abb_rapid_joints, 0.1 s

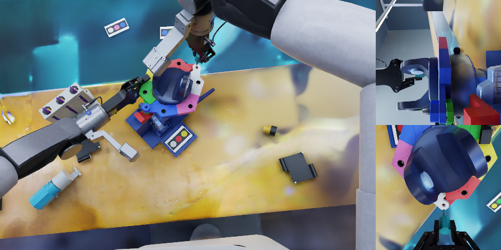R joints 100 9 -119 -61 26 10 71, 510 -37 167, 3 0 -100, 83 56 2, 17. L joints -65 51 119 -80 26 -10 44, 477 112 120, 58 -81 -11, -5 10 -99, 14. Camera 151 -13 854, 25 3 -97, -9 -99 -6
T_ROB_R: MoveAbsJ [100.2,9.3,-118.7,-60.5,26.4,10.2,71.1], vmax, fine, tool0;
T_ROB_R: g_MoveTo 17.1;
T_ROB_L: MoveAbsJ [-64.8,51.4,118.8,-79.6,25.6,-10.4,44.2], vmax, fine, tool0;
T_ROB_L: g_MoveTo 13.9;

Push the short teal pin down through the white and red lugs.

T_ROB_R: MoveAbsJ [99.6,5.6,-119.9,-57.0,24.9,7.4,72.8], vmax, fine, tool0;
T_ROB_R: g_MoveTo 0.0;
T_ROB_L: g_MoveTo 0.0;
